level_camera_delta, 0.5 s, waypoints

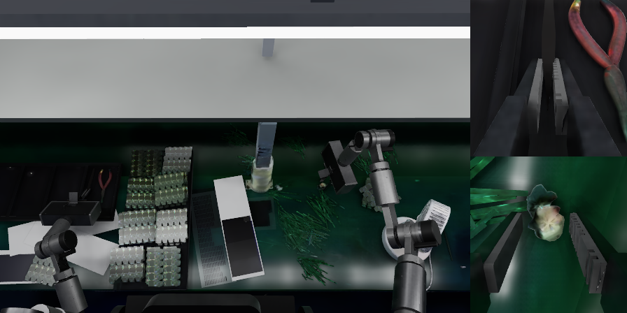R 320 1148 481, -13 99 -3, -21 0 98, 30. L -531 1137 449, 0 61 79, 100 0 0, 7. Camera 1169, 0 89 46, 100 0 0

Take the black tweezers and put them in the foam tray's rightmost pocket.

R500506501500499500470 L501505500500500500511
